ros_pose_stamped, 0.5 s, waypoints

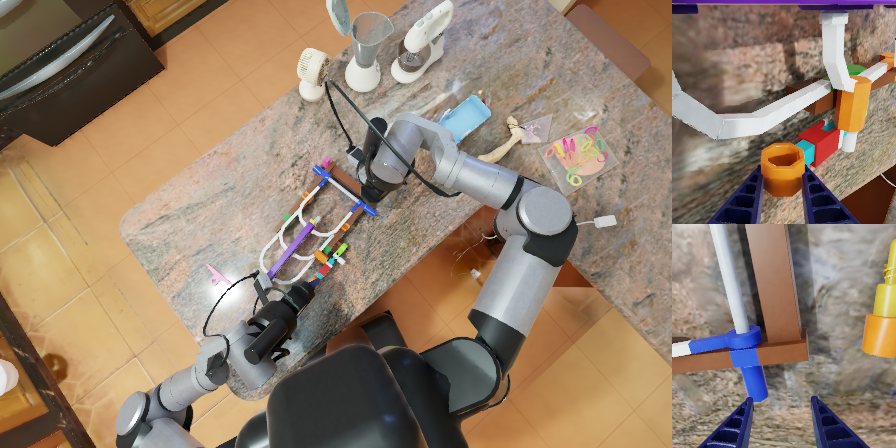R 379 -280 69, -1 11 -99, 30 -95 -11, 38. L 246 -35 44, 29 -58 -77, 33 -69 64, 26. Camera 223 -84 960, 15 -7 -99, -43 -90 0
right_pose: {position: {x: 0.3787, y: -0.2803, z: 0.0691}, orientation: {x: -0.987, y: -0.152, z: -0.005, w: 0.056}}
right_gripper: {position: 0.0380}
left_pose: {position: {x: 0.2457, y: -0.0352, z: 0.0435}, orientation: {x: 0.916, y: 0.211, z: 0.080, w: 0.332}}
left_gripper: {position: 0.0259}

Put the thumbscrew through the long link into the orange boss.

right_pose: {position: {x: 0.4265, y: -0.3391, z: 0.0686}, orientation: {x: -0.992, y: -0.128, z: 0.002, w: 0.002}}
right_gripper: {position: 0.0386}
left_pose: {position: {x: 0.2457, y: -0.0352, z: 0.0435}, orientation: {x: 0.916, y: 0.211, z: 0.079, w: 0.333}}
left_gripper: {position: 0.0000}
